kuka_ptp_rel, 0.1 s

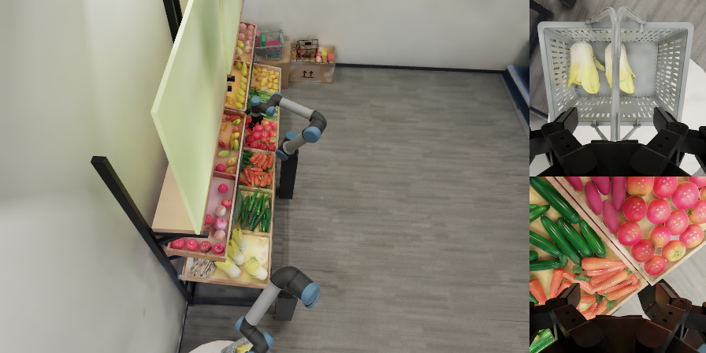R joints -206 -121 118 -87 -91 15, 303 -603 615, 0 -1 -100, -66 -75 1, 85. L joints -128 -76 112 -126 -90 200, 217 1091 413, 1 0 -100, -52 85 0, 85. Camera 146 1296 2679, 2 -56 -83, -100 -5 1

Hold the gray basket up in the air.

L: PTP_REL {A1 -0.02, A2 1.68, A3 0.81, A4 -2.49, A5 0.00, A6 -0.02}
L: GRIP(84.5)
